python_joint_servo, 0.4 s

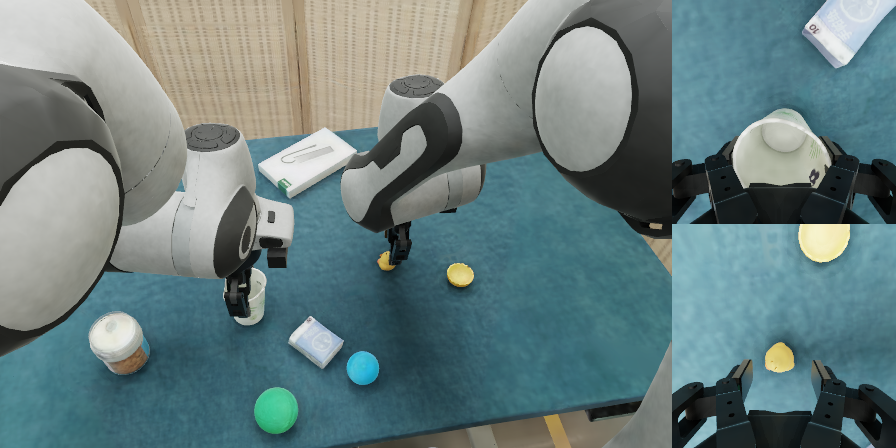R joints -2 20 12 -132 -8 151 62, 515 -143 65, 0 0 -100, -100 0 0, 52. L joints -46 12 25 -146 -13 156 38, 431 110 64, 0 1 -100, -100 4 0, 64. Camera -29 -12 771, 65 -4 -76, -6 -100 0
right.servo_j([-0.030, 0.345, 0.216, -2.306, -0.148, 2.642, 1.087])
right.gripper.move(0.052)
left.servo_j([-0.799, 0.214, 0.444, -2.547, -0.220, 2.730, 0.670])
left.gripper.move(0.064)

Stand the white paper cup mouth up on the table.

right.servo_j([-0.030, 0.345, 0.216, -2.306, -0.149, 2.642, 1.087])
left.servo_j([-0.785, 0.245, 0.425, -2.539, -0.251, 2.746, 0.698])
